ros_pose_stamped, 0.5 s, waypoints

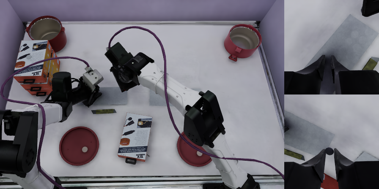R 402 69 55, 37 21 -90, 46 -89 -2, 18. L 393 183 22, 57 -64 -52, -76 -65 -3, 16. Camera -2 28 854, 42 -3 -91, -3 -100 2
right_pose: {position: {x: 0.4020, y: 0.0691, z: 0.0550}, orientation: {x: -0.948, y: -0.231, z: -0.210, w: 0.062}}
right_gripper: {position: 0.0180}
left_pose: {position: {x: 0.3934, y: 0.1830, z: 0.0218}, orientation: {x: 0.789, y: -0.372, z: 0.450, w: 0.192}}
left_gripper: {position: 0.0160}

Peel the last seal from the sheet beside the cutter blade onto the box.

right_pose: {position: {x: 0.2807, y: 0.0419, z: 0.1109}, orientation: {x: -0.918, y: -0.322, z: -0.216, w: 0.080}}
right_gripper: {position: 0.0113}
left_pose: {position: {x: 0.3968, y: 0.1744, z: 0.0552}, orientation: {x: 0.802, y: -0.363, z: 0.430, w: 0.199}}
left_gripper: {position: 0.0147}
